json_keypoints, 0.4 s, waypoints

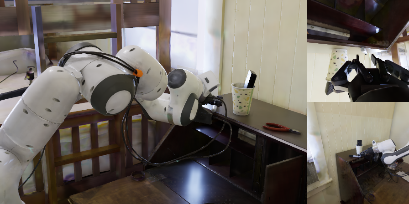R 833 108 156, 82 33 -47, -37 93 0, 48. Camera -193 -897 613, 56 77 -30, 81 -59 0
{"arm": {"points": [734.8, 68.7, 213.2, 845.6, 76.5, 156.5, 820.3, 139.6, 156.4]}}

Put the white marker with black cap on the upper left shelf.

{"arm": {"points": [752.8, 76.6, 187.8, 863.3, 86.1, 131.9, 839.6, 145.6, 131.8]}}
